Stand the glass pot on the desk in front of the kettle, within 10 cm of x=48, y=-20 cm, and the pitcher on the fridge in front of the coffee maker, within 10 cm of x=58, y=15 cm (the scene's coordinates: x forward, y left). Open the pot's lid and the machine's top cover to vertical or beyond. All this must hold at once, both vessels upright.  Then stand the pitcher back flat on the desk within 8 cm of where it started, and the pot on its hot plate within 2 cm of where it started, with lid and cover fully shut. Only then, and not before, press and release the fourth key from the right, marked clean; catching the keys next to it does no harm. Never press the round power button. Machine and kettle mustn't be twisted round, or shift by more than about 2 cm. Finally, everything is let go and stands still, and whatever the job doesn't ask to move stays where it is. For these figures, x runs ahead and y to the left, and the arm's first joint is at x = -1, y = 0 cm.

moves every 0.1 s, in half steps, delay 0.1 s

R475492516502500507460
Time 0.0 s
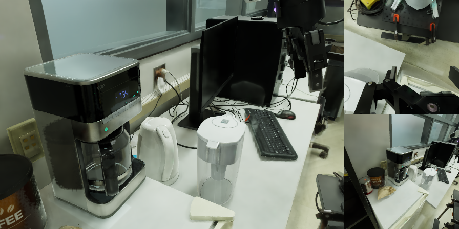C526 R565543367528596490484494402088e657463331

R451484532504500514460
R431476547505500518460
R419472558505500520460
R414472563505500520460
R413472565505500520460
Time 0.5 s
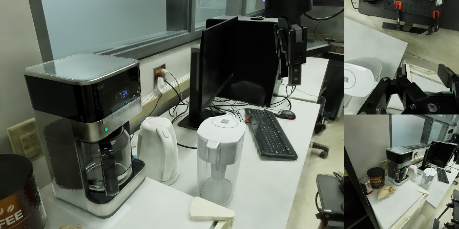C526 R556540372518598492483495402053e655463332

R411472564505500520460
R412472562507498521461
R412472560507498521469
R412472560505498520478
R412472560505498520487
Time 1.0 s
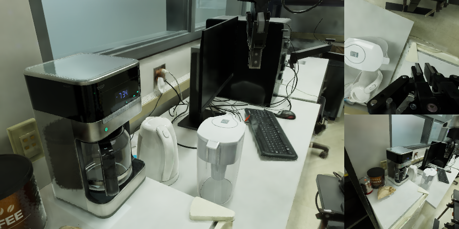C526 R540535383503600497483498401004e647462336

R410472560504498522500
R410472560504498522500
R410472560502498523500
R410472560502498523500
R412474562501494525500
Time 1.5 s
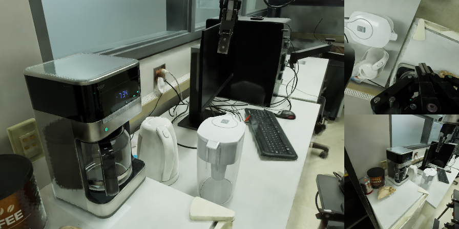C526 R526530392491600501483499401000e641462339

R412476567502492528500
R417478566502490530500
R421480571501486534500
R426482577500480537500
R446488559500484529500
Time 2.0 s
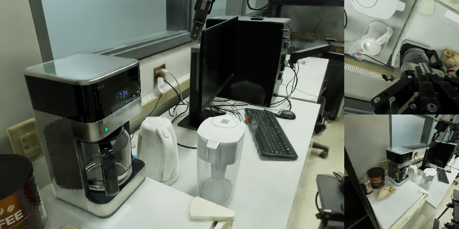C526 R512526404472596501488498401000e634462342

R458492561499480531500
R461494557499476533500
R466496561497470539500
R473500565497468541500
R476504568499468541500
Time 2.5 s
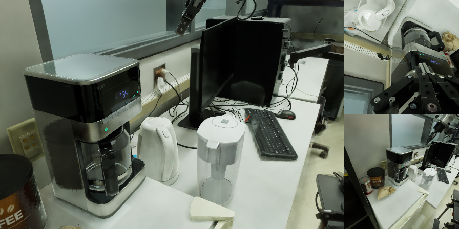C526 R504525414452588494503495400000e631463346

R479504567499468541500
R478504562502470538500
R476502556501472534500
R477500543501474527500
R482498528501480519500
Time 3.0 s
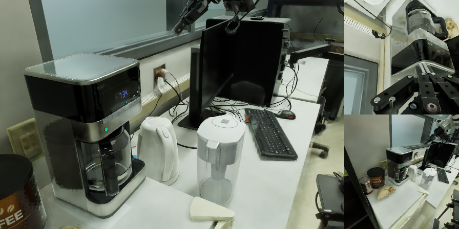C526 R502526426435574483521496402000e627464350

R483496522499482516500
R486494519500484515500
R488492520500484515500
R490494522500486515500
R490496522498486514500
